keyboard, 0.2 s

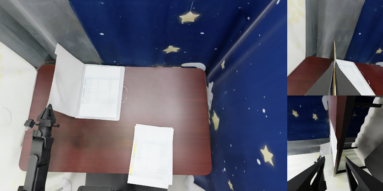R 119 1062 -212, -24 17 96, 3 99 -17, 53. L -428 874 197, 9 -7 99, 96 -24 -11, 2. Camera 1078, 0 96 27, 100 0 0

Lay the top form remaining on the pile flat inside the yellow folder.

R> w2 L> x2
